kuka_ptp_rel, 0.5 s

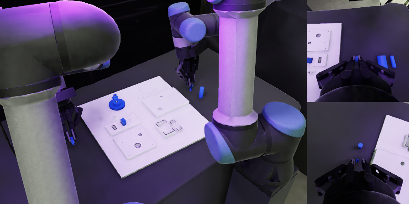R joints -204 -74 119 -123 -99 144, 444 -348 54, -25 -6 -97, -21 98 0, 25. L joints -202 -64 102 -100 -97 168, 476 167 55, -47 7 -88, 15 99 0, 9. Camera -272 427 835, 59 -48 -65, -63 -77 0

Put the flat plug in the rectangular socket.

R: GRIP(25.4)
L: PTP_REL {A1 -9.42, A2 1.33, A3 -2.50, A4 -0.42, A5 -4.68, A6 -9.33}
L: GRIP(0.3)
